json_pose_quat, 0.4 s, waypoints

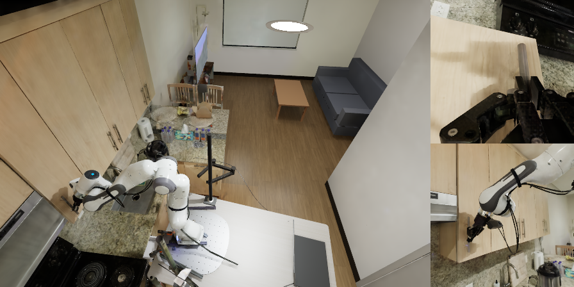R 598 156 709, 56 26 -79, -44 90 -1, 12. Camera -386 570 1858, 17 -70 -69, -97 -23 0
{"arm": {"position": [0.598, 0.156, 0.709], "rotation": [0.317, -0.214, 0.921, 0.068], "gripper": 0.012}}

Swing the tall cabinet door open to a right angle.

{"arm": {"position": [0.528, 0.111, 0.709], "rotation": [0.312, -0.267, 0.907, 0.091], "gripper": 0.000}}
